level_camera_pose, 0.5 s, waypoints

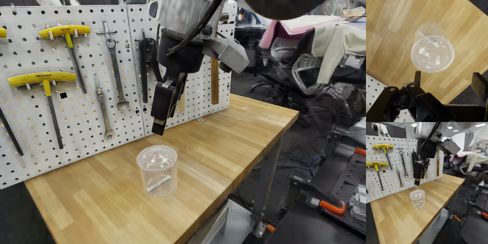R -42 195 355, -27 96 3, -21 -3 -98, 71. Camera 395, -1 49 87, 100 3 0
R490549339473596503479497402071

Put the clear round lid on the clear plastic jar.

R496547340474597505481500402070
